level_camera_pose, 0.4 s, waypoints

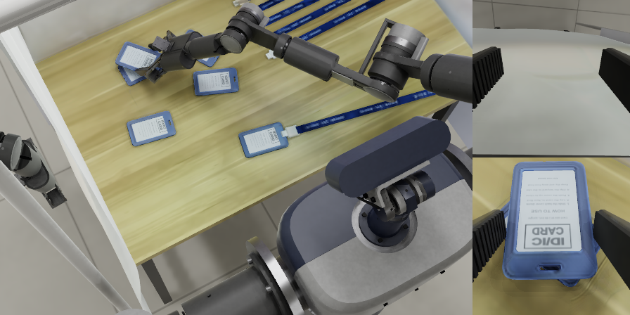R -224 1476 843, -65 71 27, 38 -1 92, 67. L -380 1293 468, -10 97 23, -51 -25 82, 74. Camera 1518, 0 93 37, 100 0 0
R444869461435571527538499592067 L405823367490597523449475582074

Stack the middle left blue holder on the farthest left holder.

R444874461436572527538499593058 L406823367490597523449475582074
